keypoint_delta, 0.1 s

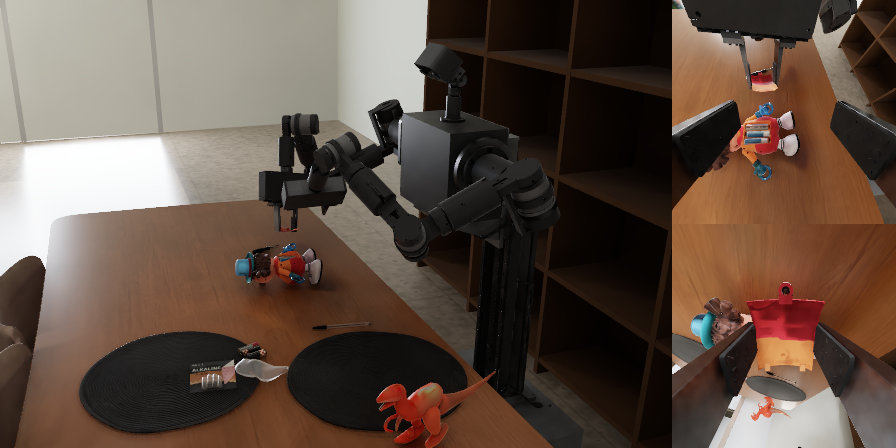R -146 710 1917, -1 92 -38, 85 21 49, 45. L -75 624 1812, -15 67 73, 97 -3 23, 76. Camera 845, 0 34 94, 100 0 0

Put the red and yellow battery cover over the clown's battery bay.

R516495500530484473487494483 L505503504503504494509499507
